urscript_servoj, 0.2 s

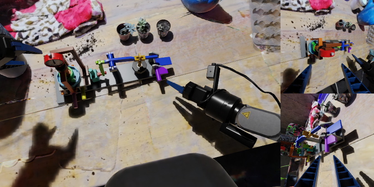R joints -11 -84 42 -124 51 10 86, 395 -172 88, 70 58 -41, 0 -57 -82, 29. L joints -78 76 -44 -77 114 82 62, 479 222 284, 26 -50 -83, 1 -86 52, 68. Camera 144 -7 841, 30 -6 -95, -21 -98 0
servoj([-0.1875, -1.4678, 0.7361, -2.1676, 0.8874, 0.1686, 1.5033]) # right
rq_move(181) # right
servoj([-1.3605, 1.3231, -0.7598, -1.3391, 1.9826, 1.4380, 1.0781]) # left
rq_move(82) # left

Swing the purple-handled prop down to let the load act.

servoj([-0.1241, -1.4802, 0.6766, -2.1847, 0.9189, 0.1547, 1.5278]) # right
rq_move(180) # right
